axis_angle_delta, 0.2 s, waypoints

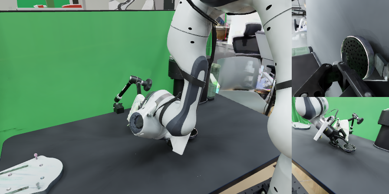R 475 -50 44, 29 -81 -51, -17 48 -86, 48. Camera -146 422 561, 84 -37 -41, -41 -91 0

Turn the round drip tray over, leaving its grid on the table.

position: 0.7 0.1 -1.0; rotation: 0.91 0.41 0.07 1.2; gripper: 4.7
